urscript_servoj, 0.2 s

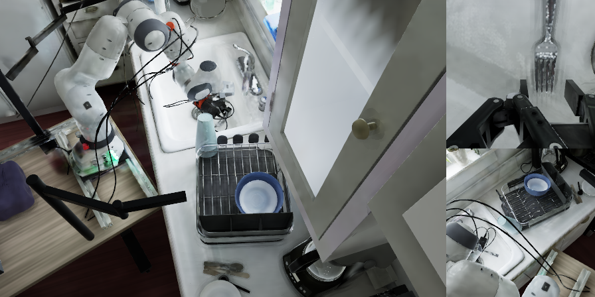R joints 2 42 -6 -127 1 179 -16, 549 -55 -136, 15 -7 -99, -22 97 -10, 45. Camera -38 -923 1201, 30 44 -84, 82 -57 0
servoj([0.0380, 0.7337, -0.1107, -2.2243, 0.0232, 3.1216, -0.2824])
rq_move(125)

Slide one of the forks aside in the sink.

servoj([0.0398, 0.8415, -0.1053, -2.1197, 0.0290, 3.1041, -0.2710])
rq_move(126)
